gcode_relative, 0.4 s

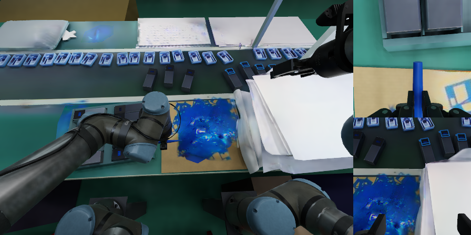R 378 -343 427, 50 1 -87, 3 -100 1, 88. L 301 40 96, -1 0 -100, 100 4 -1, 12. Camera 72 -1 750, 47 -3 -88, -4 -100 1

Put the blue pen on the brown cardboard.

T2 G91 G1 X-0.5 Y-39.2 Z-53.3 A0.0 B0.0 C0.0 S0.0
